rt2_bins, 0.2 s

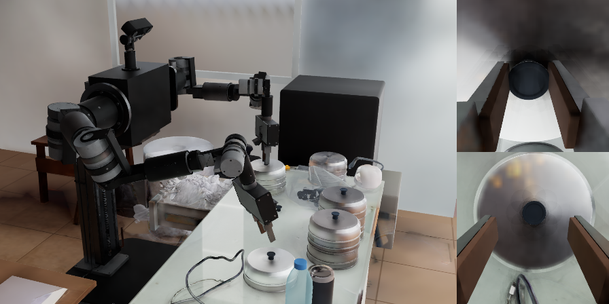R 692 -509 148, 24 24 -94, 71 -71 -1, 44. L 517 97 126, 1 0 -100, -59 81 0, 23. Camera 1021 -1742 852, -32 88 -34, 94 34 0

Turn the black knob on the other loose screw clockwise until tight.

0 128 128 128 128 128 128 103 128 129 128 127 128 67 255
